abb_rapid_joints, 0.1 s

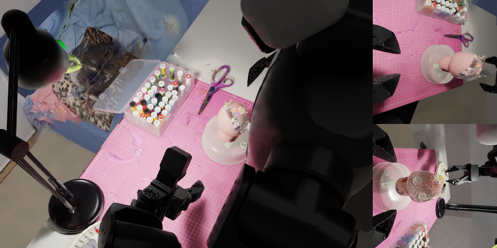R joints 62 -51 -11 -100 -28 -45 53, 137 -243 132, 32 90 -31, 94 -33 0, 84. L joints -9 76 -46 -142 23 28 -35, 199 75 136, -8 -70 -71, -99 10 0, 35. Camera 59 382 964, 23 -46 -86, -90 -44 0
T_ROB_R: MoveAbsJ [62.5,-50.5,-10.7,-99.6,-27.9,-44.6,53.2], vmax, fine, tool0;
T_ROB_R: g_MoveTo 84.2;
T_ROB_L: MoveAbsJ [-8.6,75.6,-46.0,-142.2,22.7,27.8,-35.3], vmax, fine, tool0;
T_ROB_L: g_MoveTo 35.4;

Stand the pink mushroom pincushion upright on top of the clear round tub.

Stop;
